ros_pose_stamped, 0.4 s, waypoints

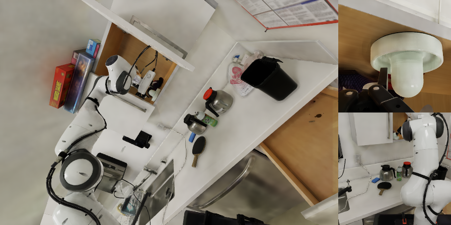R 768 109 550, 40 61 -68, -83 56 1, 70. Camera 139 -569 599, 61 75 -24, 23 -46 -86
pose: {position: {x: 0.7683, y: 0.1085, z: 0.5499}, orientation: {x: -0.429, y: 0.811, z: 0.191, w: 0.348}}
gripper: {position: 0.0700}

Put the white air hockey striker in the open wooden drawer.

pose: {position: {x: 0.8045, y: 0.1445, z: 0.5307}, orientation: {x: -0.414, y: 0.826, z: 0.171, w: 0.342}}
gripper: {position: 0.0703}
